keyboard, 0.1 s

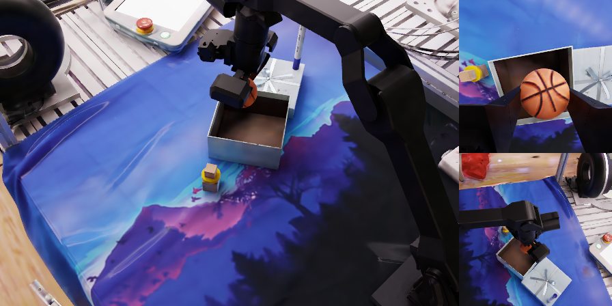R 31 589 591, -8 100 5, 39 -2 92, 50. Camera 711, 1 80 60, 100 -1 0

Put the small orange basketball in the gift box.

> d4 r2 s4 k1 l1 x2
